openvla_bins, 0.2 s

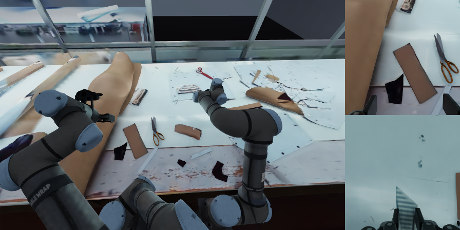R 310 -33 1200, -1 64 76, 99 -12 12, 25. L -342 32 677, -2 22 98, 100 -6 4, 88. Camera 961, 1 -64 -77

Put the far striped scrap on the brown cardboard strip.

90 135 122 128 138 140 1 128 116 114 128 128 128 255
